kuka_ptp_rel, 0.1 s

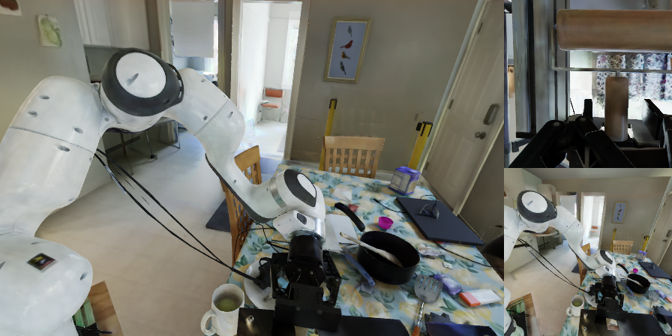R joints 35 39 -49 -113 -29 88 136, 360 -265 230, -78 -58 -23, 60 -80 -1, 49. Camera 91 -407 655, 61 67 -41, 76 -65 6

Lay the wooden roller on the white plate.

PTP_REL {A1 -0.05, A2 -0.06, A3 -0.04, A4 -0.11, A5 -0.06, A6 0.10, A7 0.03}
GRIP(49.2)
